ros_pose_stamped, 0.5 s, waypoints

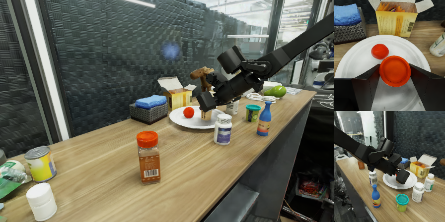R 556 32 58, 76 -7 -65, -9 -100 0, 46. Camera 214 554 277, 68 -64 -36, -69 -72 -2
pose: {position: {x: 0.5561, y: 0.0316, z: 0.0580}, orientation: {x: 0.907, y: -0.042, z: 0.420, w: 0.018}}
gripper: {position: 0.0465}

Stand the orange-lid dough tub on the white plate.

pose: {position: {x: 0.5553, y: 0.0319, z: 0.0503}, orientation: {x: 0.907, y: -0.040, z: 0.418, w: 0.019}}
gripper: {position: 0.0404}
